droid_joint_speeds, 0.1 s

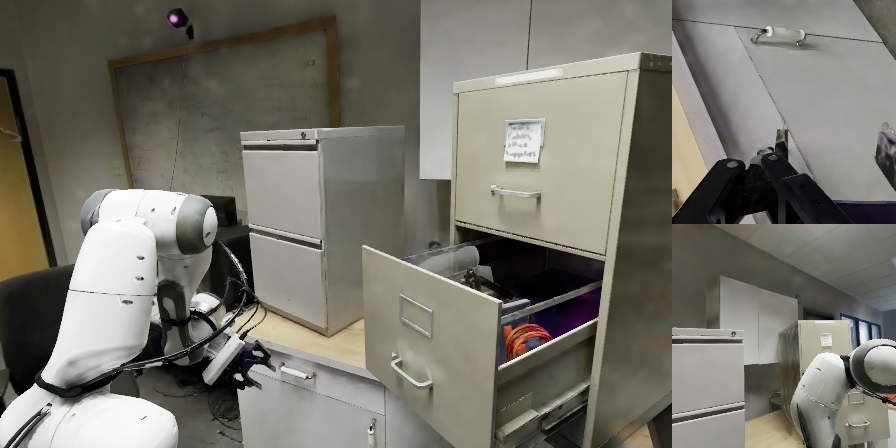R joints 17 25 16 -129 -78 128 47, 517 172 -9, 48 -53 -70, -56 43 -71, 56. Camera -190 -546 674, 81 53 -23, 54 -84 -4

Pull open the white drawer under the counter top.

[0.29, 0.29, -0.20, -0.07, -1.26, -0.24, 0.67, 0.32]
